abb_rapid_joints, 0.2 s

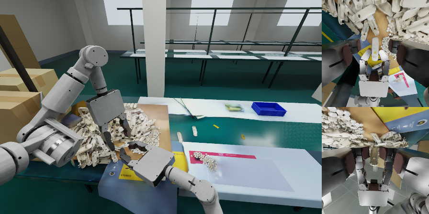R joints 97 -112 -98 -86 44 48 110, 535 193 71, 59 77 -24, -79 61 0, 25. L joints -156 -98 121 -69 -44 127 -103, 557 223 101, -10 -13 -99, 79 -61 0, 101. Torso joints 172. Base. Camera 57 -1 662, 83 0 -55, 0 -100 0
T_ROB_R: MoveAbsJ [97.2,-112.3,-98.0,-85.7,43.6,47.5,110.4], vmax, fine, tool0;
T_ROB_R: g_MoveTo 25.5;
T_ROB_L: MoveAbsJ [-155.9,-97.6,120.6,-69.1,-43.9,126.5,-102.5], vmax, fine, tool0;
T_ROB_L: g_MoveTo 101.0;
Set_torso [172.4];
Set_base [0.0,0.0,0.0];

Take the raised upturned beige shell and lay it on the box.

T_ROB_R: g_MoveTo 25.1;
T_ROB_L: MoveAbsJ [-155.5,-97.6,120.9,-68.7,-43.6,125.9,-102.3], vmax, fine, tool0;
T_ROB_L: g_MoveTo 100.7;
